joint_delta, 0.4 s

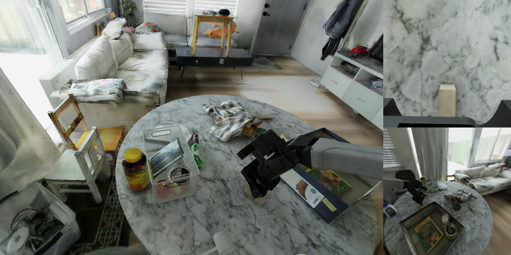R joints 3 114 87 -43 0 0, 413 20 39, 34 2 -94, 5 -100 0, 47. Camera 295 453 604, 59 -51 -63, -61 -79 6

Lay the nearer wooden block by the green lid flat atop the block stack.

R471450645346497482494
